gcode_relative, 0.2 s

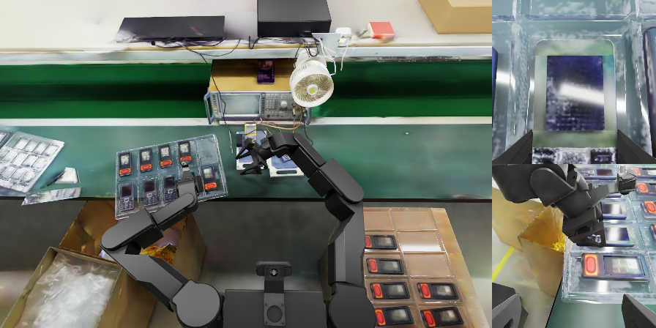R 503 106 934, -23 85 -47, 96 27 1, 70. L 506 320 778, 55 13 -82, 24 -97 0, 53. Camera -123 48 1860, 56 3 -83, 2 -100 -3

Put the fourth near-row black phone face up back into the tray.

T1 G91 G1 X0.0 Y0.0 Z0.0 A0.0 B0.0 C0.0 S70.2
T2 G91 G1 X0.3 Y0.7 Z0.7 A0.3 B-0.1 C0.2 S43.9
